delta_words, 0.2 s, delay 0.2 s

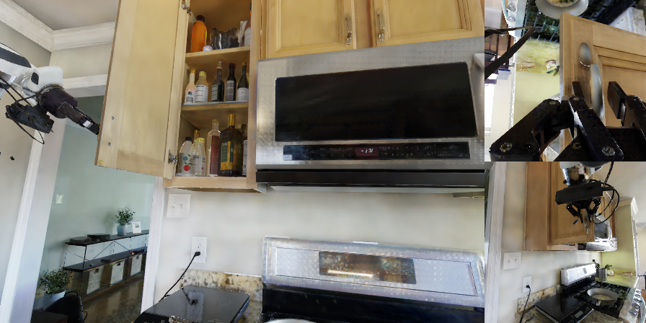R -417 -189 647, 83 55 8, -9 -1 100, 32. Camera 421, -1 -18 98, 100 -4 0

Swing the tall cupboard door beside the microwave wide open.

R left 22 up 16 near 4 tipaway 0 open 1
